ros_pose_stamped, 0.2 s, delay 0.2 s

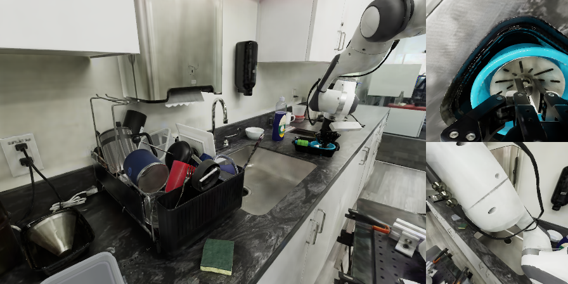R 360 -577 35, 14 -14 -98, 75 66 1, 15. Camera 246 562 428, 55 -77 -34, -82 -58 -1
pose: {position: {x: 0.3598, y: -0.5771, z: 0.0346}, orientation: {x: 0.410, y: 0.907, z: -0.033, w: 0.092}}
gripper: {position: 0.0149}

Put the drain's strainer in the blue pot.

pose: {position: {x: 0.3617, y: -0.5824, z: 0.0310}, orientation: {x: 0.411, y: 0.905, z: -0.044, w: 0.100}}
gripper: {position: 0.0321}
